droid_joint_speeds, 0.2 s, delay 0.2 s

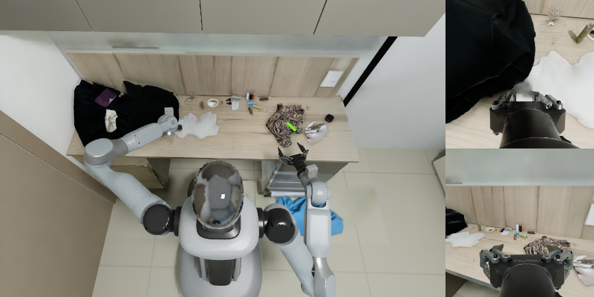R joints -98 59 72 134 42 -32 -23, 415 -329 201, 92 25 -28, 27 -96 2, 101. L joints 142 40 -93 -91 -139 23 -48, 604 281 17, 43 5 -90, 12 -99 0, 35. Camera -154 -16 1257, 46 1 -89, 2 -100 0

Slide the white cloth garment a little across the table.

[0.00, 0.00, 0.00, 0.00, 0.00, 0.00, 0.00, 0.00, -0.01, -0.04, -0.01, -0.16, -0.12, -0.16, -0.20, 0.66]
